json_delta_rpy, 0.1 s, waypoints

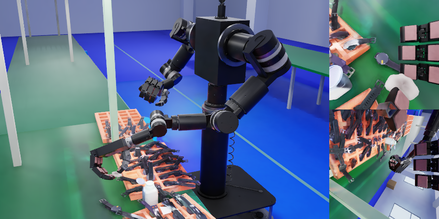R 356 -114 300, -29 94 -18, 84 34 42, 66, tips -27 91 161, -18 158 184, -22 182 160, -20 202 133. L 704 338 130, 3 -49 -87, -87 -45 22, 30, tips -22 -99 157, -33 -128 147, -40 -148 123, -39 -166 96. Camera 940 1680 945, -32 -88 -34, -94 34 0

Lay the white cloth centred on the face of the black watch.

{"right": {"position": {"x": 0.0, "y": -0.1, "z": 0.0}, "rotation": {"roll": 0.0, "pitch": 0.0, "yaw": -0.1}, "grip": 0.56, "thumb": {"thumb_x": 0.4, "thumb_y": 0.4, "thumb_z": -0.4}, "index": {"index_x": 0.8, "index_y": 0.8, "index_z": 0.7}, "middle": {"middle_x": 0.5, "middle_y": 0.5, "middle_z": 0.4}, "ring": {"ring_x": 0.8, "ring_y": 0.9, "ring_z": 0.6}}, "left": {"position": {"x": 9.9, "y": 21.0, "z": 0.5}, "rotation": {"roll": 2.0, "pitch": -0.5, "yaw": 0.0}, "grip": 0.24, "thumb": {"thumb_x": 0.0, "thumb_y": 0.0, "thumb_z": 0.1}, "index": {"index_x": -0.2, "index_y": 0.1, "index_z": -0.1}, "middle": {"middle_x": -0.1, "middle_y": 0.4, "middle_z": -0.3}, "ring": {"ring_x": -0.1, "ring_y": 0.4, "ring_z": -0.3}}}
